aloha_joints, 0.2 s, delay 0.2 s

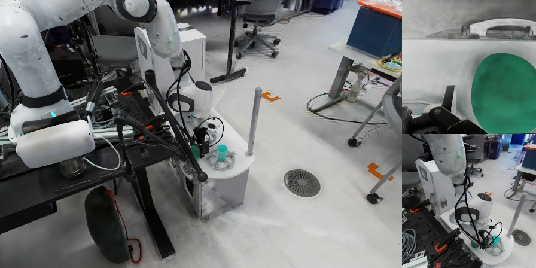R joints 5 71 -11 -102 36 164 -39, 501 -95 25, -10 0 -99, -7 100 1, 87. Camera 140 -883 886, 33 68 -66, 90 -44 0
[0.090, 1.238, -0.189, -1.781, 0.630, 2.865, -0.672, 1.00]

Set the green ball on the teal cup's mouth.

[0.102, 1.237, -0.197, -1.784, 0.626, 2.859, -0.667, 0.50]
